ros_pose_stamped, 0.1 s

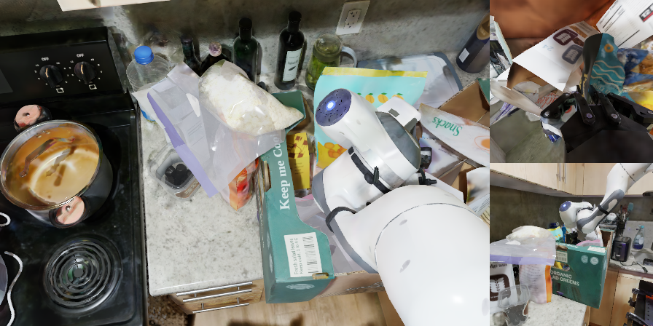R 621 -174 223, 8 -67 -74, 15 74 -65, 28. Camera 217 167 1011, 44 3 -90, 9 -100 1
pose: {position: {x: 0.6211, y: -0.1744, z: 0.2225}, orientation: {x: 0.054, y: 0.932, z: -0.354, w: 0.064}}
gripper: {position: 0.0283}

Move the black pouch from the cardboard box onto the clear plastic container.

pose: {position: {x: 0.6196, y: -0.1723, z: 0.2230}, orientation: {x: 0.054, y: 0.932, z: -0.353, w: 0.064}}
gripper: {position: 0.0284}
